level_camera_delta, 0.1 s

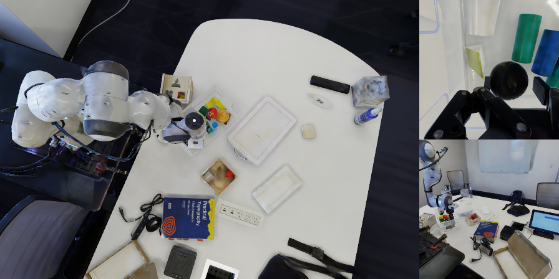R -58 1383 278, 0 100 0, 75 0 66, 61. Camera 1423, 0 98 19, 100 0 0

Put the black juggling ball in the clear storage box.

R490448500500499500501
